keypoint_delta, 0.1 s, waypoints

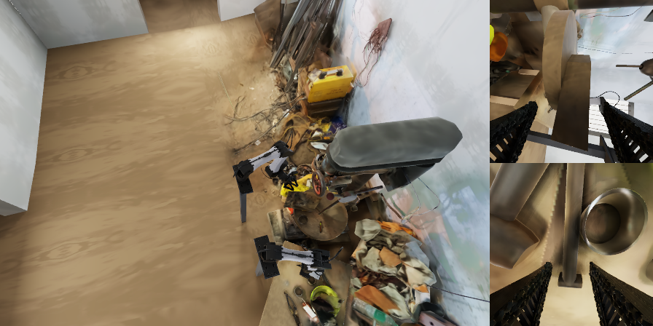R 427 1851 183, 13 99 -4, -42 2 -91, 57. L 352 1568 699, 71 17 -69, 12 -99 -11, 94. Camera 1599, 0 87 50, 100 0 0

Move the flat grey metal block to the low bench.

R506500500499499496503499504 L500500501500501499499501499
